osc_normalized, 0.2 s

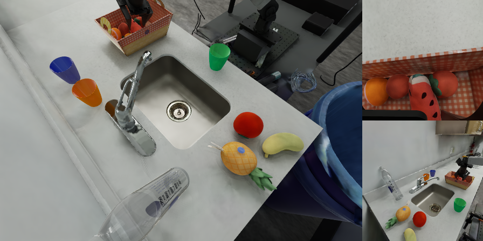R 437 -346 58, 8 -52 -85, -98 11 -15, 64. Camera 757 289 515, -30 -33 -89, -74 67 0

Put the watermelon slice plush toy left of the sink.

[0.003, -0.021, -0.027, 0.000, -0.006, 0.000, -0.73]
